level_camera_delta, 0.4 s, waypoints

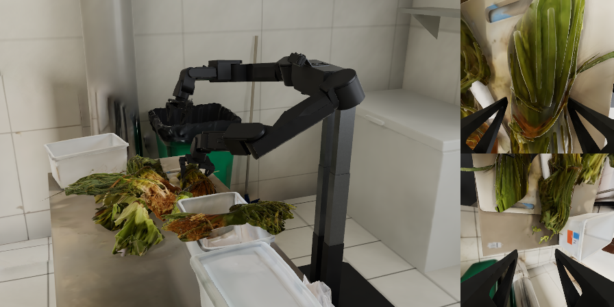R -255 616 2123, -29 89 -34, -80 -42 -42, 62. L -157 798 1897, -26 96 14, 93 21 30, 99. Camera 833, 0 34 94, 100 0 0

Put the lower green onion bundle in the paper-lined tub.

R500501500500500500499 L500500500501501501461
